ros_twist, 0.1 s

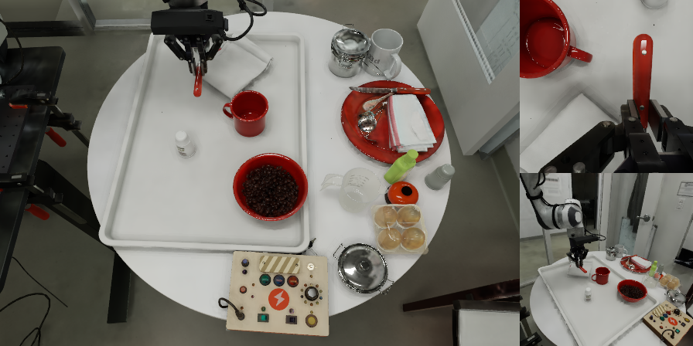R 534 155 129, -2 -19 -98, -100 5 1, 13. Camera 643 -440 741, 2 45 -89, 100 -7 -1

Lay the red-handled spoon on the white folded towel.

twist: {linear: {x: 0.080, y: 0.098, z: -0.016}, angular: {x: 0.00, y: -0.02, z: -0.26}}
gripper: {position: 0.000}
